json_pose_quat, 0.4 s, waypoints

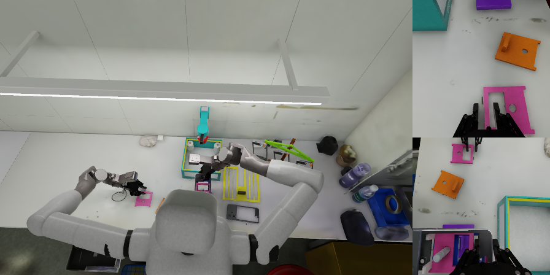R 368 -16 180, 2 50 -86, 100 0 3, 22. L 332 303 31, -1 -71 -71, -100 2 -1, 25. Camera -126 -46 1235, 57 1 -82, 3 -100 1
{"right": {"position": [0.368, -0.016, 0.180], "rotation": [0.176, -0.679, -0.686, -0.194], "gripper": 0.022}, "left": {"position": [0.332, 0.303, 0.031], "rotation": [0.272, 0.646, -0.660, 0.271], "gripper": 0.025}}

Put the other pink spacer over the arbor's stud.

{"right": {"position": [0.368, -0.016, 0.172], "rotation": [0.176, -0.679, -0.686, -0.193], "gripper": 0.000}, "left": {"position": [0.330, 0.303, 0.014], "rotation": [0.273, 0.648, -0.658, 0.268], "gripper": 0.021}}
